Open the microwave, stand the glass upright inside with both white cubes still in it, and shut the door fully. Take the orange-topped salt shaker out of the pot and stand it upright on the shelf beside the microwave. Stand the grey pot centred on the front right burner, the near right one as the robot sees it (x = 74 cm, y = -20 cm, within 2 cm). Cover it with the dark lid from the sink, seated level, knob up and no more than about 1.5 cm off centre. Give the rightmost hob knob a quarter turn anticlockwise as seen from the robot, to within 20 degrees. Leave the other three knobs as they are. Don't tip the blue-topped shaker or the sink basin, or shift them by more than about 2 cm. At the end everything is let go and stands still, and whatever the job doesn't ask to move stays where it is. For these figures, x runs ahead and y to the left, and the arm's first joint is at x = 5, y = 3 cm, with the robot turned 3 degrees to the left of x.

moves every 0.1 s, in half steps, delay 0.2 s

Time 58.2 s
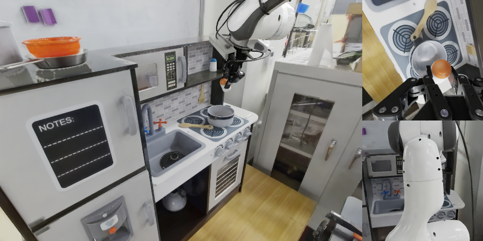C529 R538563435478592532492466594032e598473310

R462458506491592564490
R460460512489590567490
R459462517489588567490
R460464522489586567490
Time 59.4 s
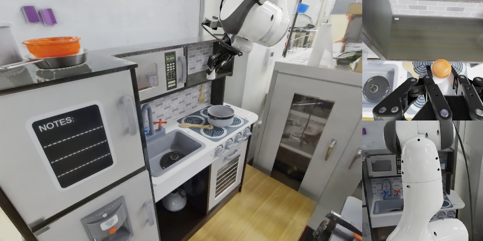C529 R526553441460578548575498566032e596472308

R501498498501508506490
R501500496
R501500496
R501498496
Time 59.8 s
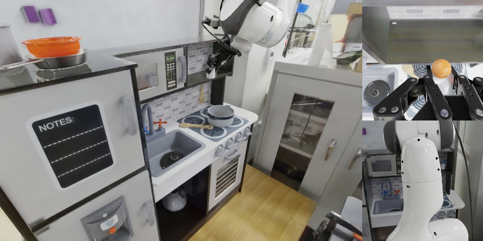C529 R526552441460577550578500563032e596472308

R501498496
R501496496
R501496496
R501496496
R501496496
R501498496
hold
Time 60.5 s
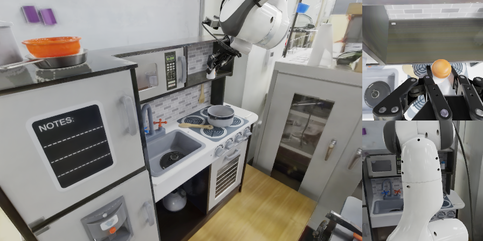C529 R526552441460577550578500562032e596472308

hold
hold
hold
hold
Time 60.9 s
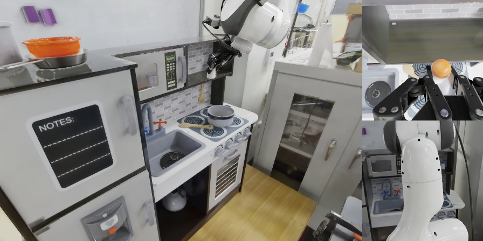C529 R526552441460577550578500562032e596472308

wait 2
R489502514
R479504527
R467506543
R459508557
R457512563
R461514561
R467518556
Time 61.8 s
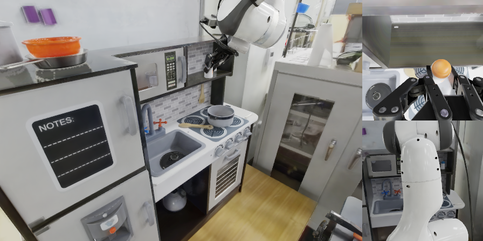C529 R522552443459576550578500563032e594474309

R472518549
R475518542
R478518539
R480516535
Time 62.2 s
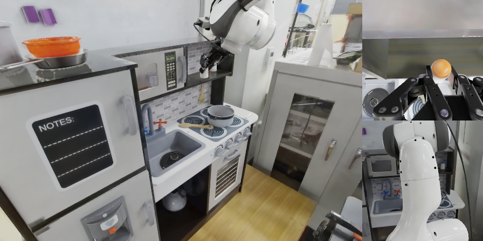C529 R519554448460576551578499563032e590477313

R483520532
R485522529
R488520526
R489516524
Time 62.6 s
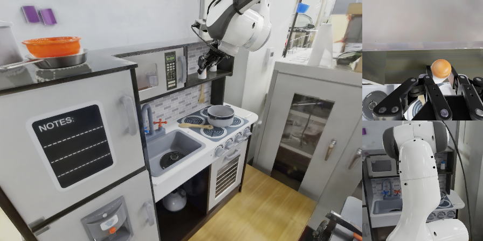C529 R518555450460576551578499563032e588478314

R490510523
R491508521
R491508521
R493508520
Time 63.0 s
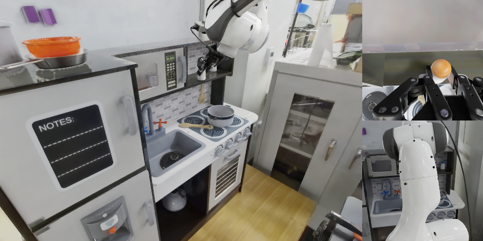C529 R517556450460577550578500562032e587479316

R492508517
R495506514
R495504506
hold
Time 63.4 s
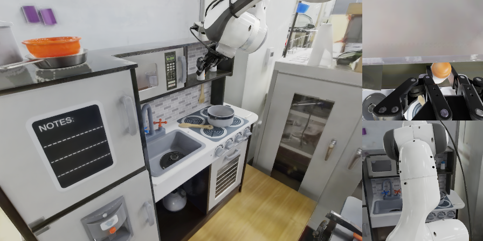C529 R516557452460577550578500562032e587480317

hold
R501502496
R502502497
R502502497
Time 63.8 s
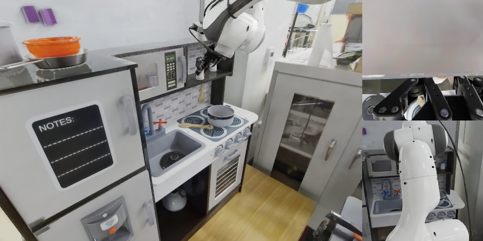C529 R516557453460577550578500563032e586481317

R502502497
R502502497
R502502497
R502502497
R502502497
R502502497
R502502497
R502502497
R502502497
R502502497
R502502497
R502502497
R502502497500500500519
R502502497500500500519
R502502497500500500519
R501498498503500500513
R499490502
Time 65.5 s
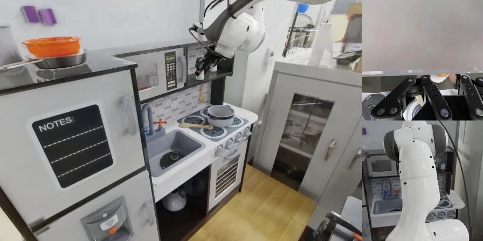C529 R516559452460578549578500563046e586481317

R498486503
R498486503
R498488503
R498490503
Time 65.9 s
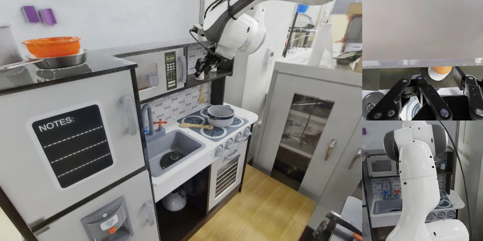C529 R516558452460577549578500563051e586481317

R497496500
hold
hold
R513498483
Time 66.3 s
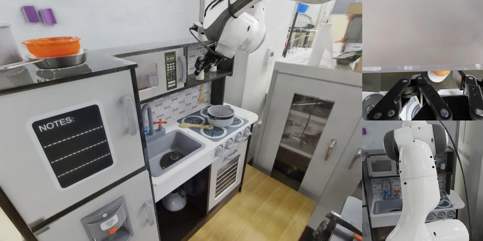C529 R516557453460576550578500563051e587481317

R528496466
R558488431500496497500
R581482401500490493500
R592492404507466475500
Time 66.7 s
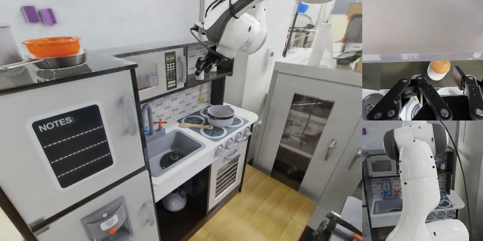C529 R518557450460576551578499563051e589478315

R595504416515446458500
R585520442519430446500
R576534463519424439500
R569542480519420436500
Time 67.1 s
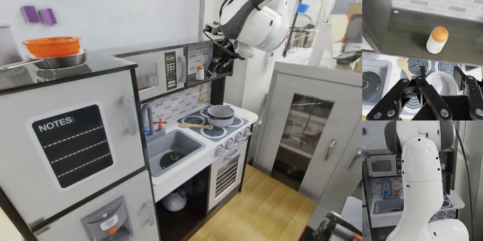C529 R530556440462578549561482577051e597472308

R566544490519420436500
R560544498518418438500
R557544501516416439500
R553546510517412442500
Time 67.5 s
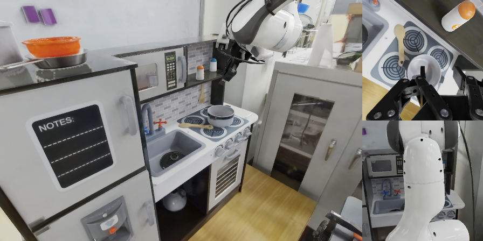C529 R539562437468584544517459590051e600471307

R548550517517412442500
R546554523516410444500
R543558526516410444500
R540558531513410444500
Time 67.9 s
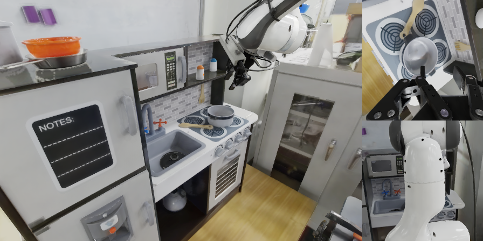C529 R545568437473587541466452581051e601472309

R538558536513410444500
R533562546512408446500
R529566550512408446500
R524572557510408447492
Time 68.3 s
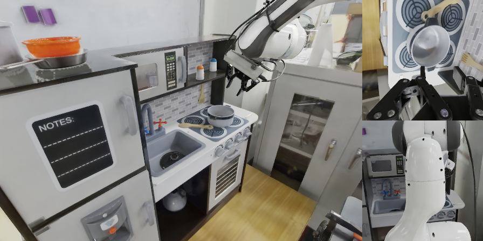C529 R550576439479590538423461550051e600474314

R519578560509408449492
R517578563508410450489
R516578565507412452500
R515566559503428460495
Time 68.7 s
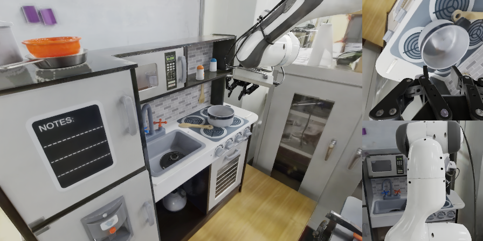C529 R553586445484592535401483500040e598479321

R513554553503444467500
R509534540500466477500
R510520530498482486500
R510510523497492490500
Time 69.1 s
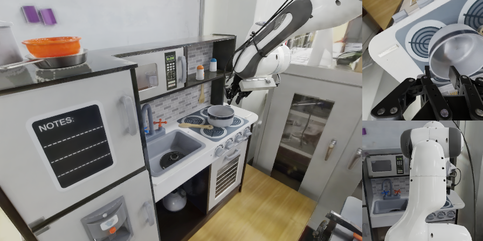C529 R554593449487593534404497473037e596483327

R511506519498496493500
R512508517498498493500
R512508517496498495500
R511508516496500495500
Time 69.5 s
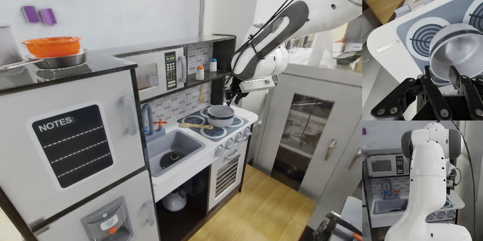C529 R553593450488593534405499470037e596484328

R507508513
R501506508
R498504503
hold
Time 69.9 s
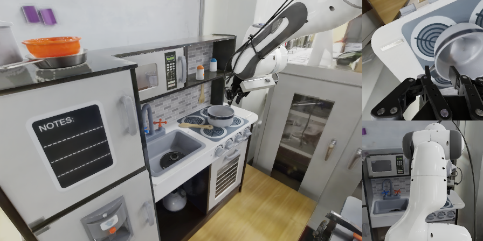C529 R555595452490594533405500469037e596485330

hold
R500496497
R501496496
R501498496
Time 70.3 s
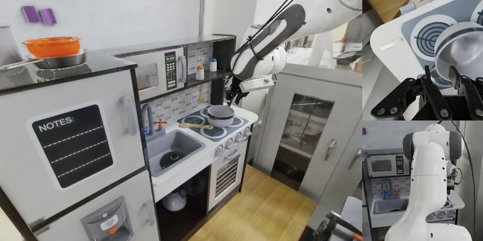C529 R555595452490594533405500469037e596486330

R501498496
R501498496
R501498496
R501498496
R501498496
R501498496
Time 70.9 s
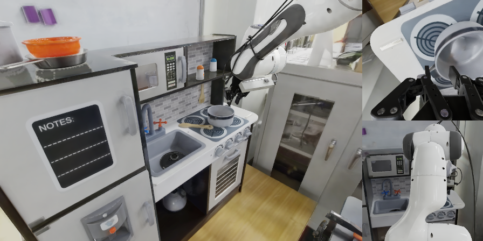C529 R555595452490594533405500470037e596486330

R501498496
R501498496
R501498496
R501498496
R501500496
R501500496
R502500497
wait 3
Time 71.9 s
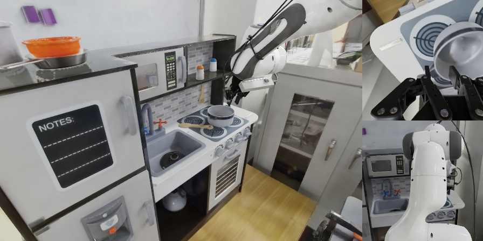C529 R554594452490594533405500470037e596485330

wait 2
R502518504
R501532506
R501534506
R499540512
R497540518504502501500
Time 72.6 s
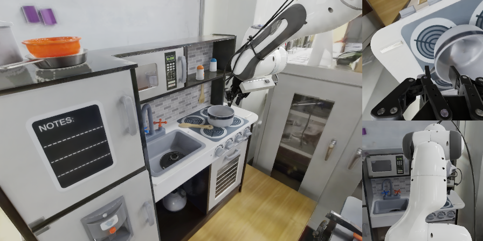C529 R555596450490594531405500470037e596485330

R494540521
R493538522
R493534522
R493526522
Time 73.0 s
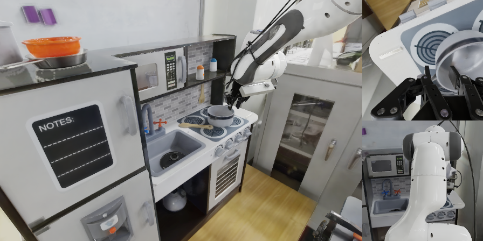C529 R556601450491595531404501471037e595487331

R493524522
R493524522
R492526524505502504500
R492524524
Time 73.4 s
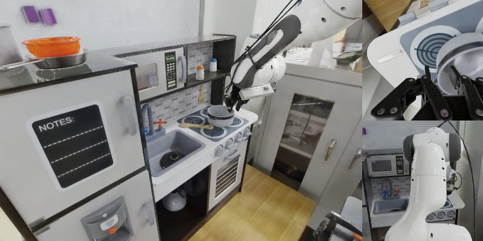C529 R556603450491595531404501471037e594488332

R492518524
R492514524
R490510523
R490510523
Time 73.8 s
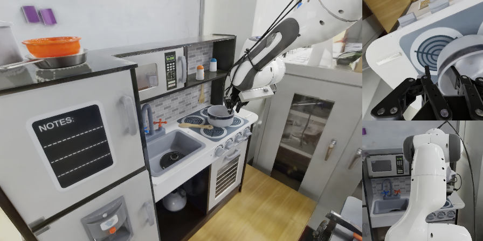C529 R556605450492595531404501471037e594489333

R492510524
R491510521
R492508517
R495504514
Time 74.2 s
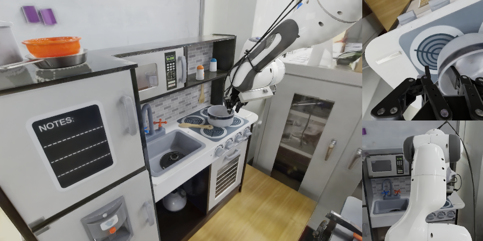C529 R555605452491594532404501471037e594489334

R497500508
hold
hold
R498498496
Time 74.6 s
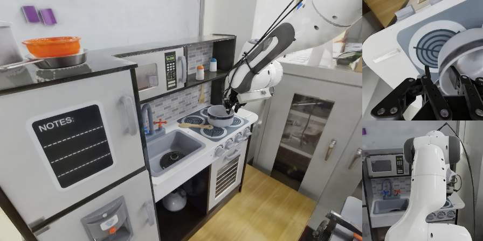C529 R555606454490594533404500472037e593491335

R499500494
R499500494
R501500496
R501500496
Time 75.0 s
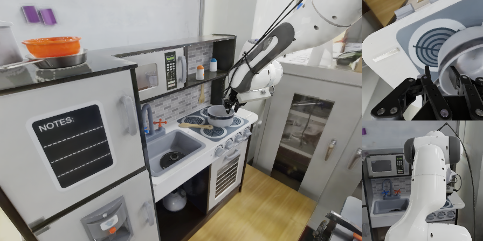C529 R555606454490594533404500472037e593491335

R502500497
R502500497
R502500497
R501500496
R501500496
R501500496
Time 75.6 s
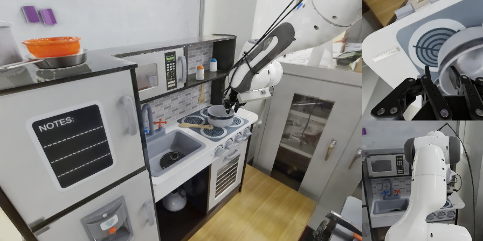C529 R555606454490594533404500472037e593491335

R501500496
R501498496
R501498496498500499463
R501498496498500499463
R501500496498500499466
R501498496498500499475
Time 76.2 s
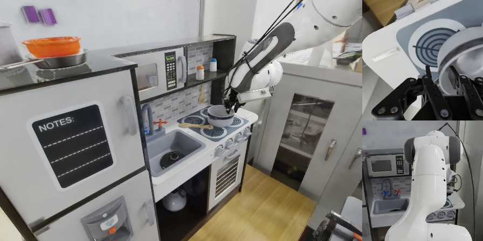C529 R555606454490594533404500472021e594491335

R502498497498500499484
R501498498500500500494
R501498498500500500495
R501498498500500500495
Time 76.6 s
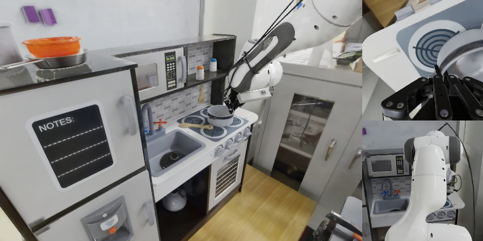C529 R555606453490594533404500472006e594491335

R501498498500500500495
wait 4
R501482498
R500466500
R516440502
R530422503
R558444507
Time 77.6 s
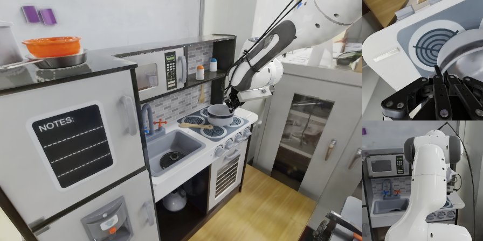C529 R555603453490594532404500471006e595489334

R579476508
R576512506
R565536504
R539538505
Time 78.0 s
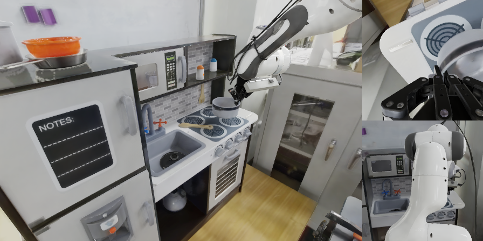C529 R564596454491594532404500471006e598486331

R518530509
R502518514506500502495
R495512516506500502495
R493508520506500502495
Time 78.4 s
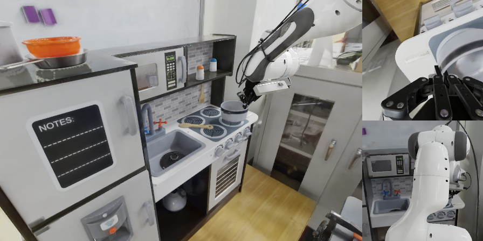C529 R570601452491595530404500471006e600485332

R493506520508500503495
R494506521508500503495
R494506521506500502495
R497508518
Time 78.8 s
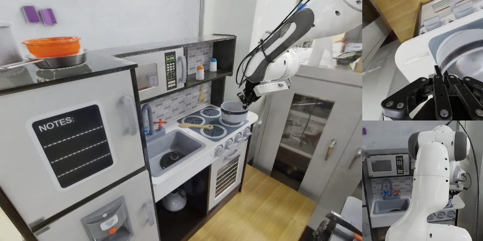C529 R570601452491595531404500471006e600486332

R497508513
R497504513
R497500510
R498498509
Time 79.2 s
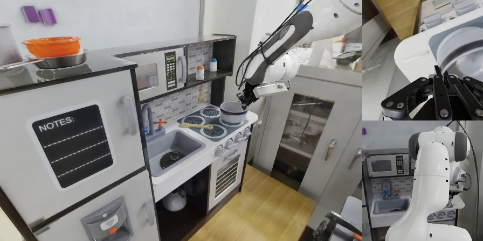C529 R570602453491594532404500471006e600486333

R498496506
hold
hold
hold
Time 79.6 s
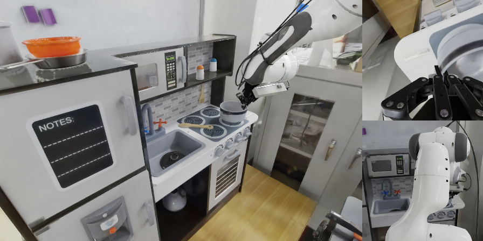C529 R569601455490594533404500471006e600487333

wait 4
R500508497
R500514497
R498520499
R499520502
R498518503
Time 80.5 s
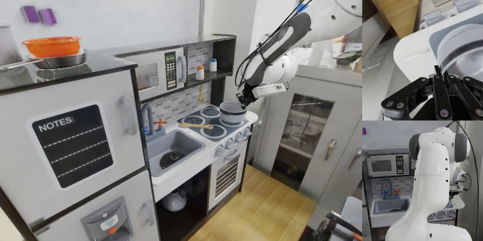C529 R569603454490594532404500471006e600487334

R498518506
R498514506
R498510506
R500504507
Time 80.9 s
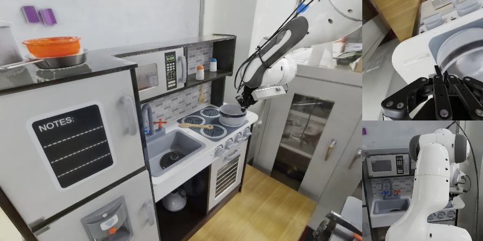C529 R569606454491595531404500471006e599488335

R500502507
R500502507
R501502506
R499502504
hold
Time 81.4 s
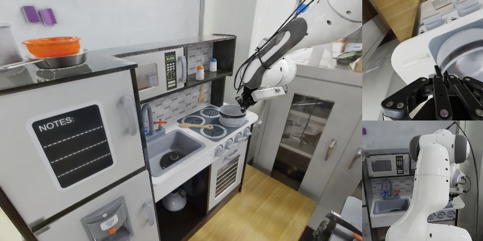C529 R569606454491594531404500471006e599489335

hold
hold
hold
hold
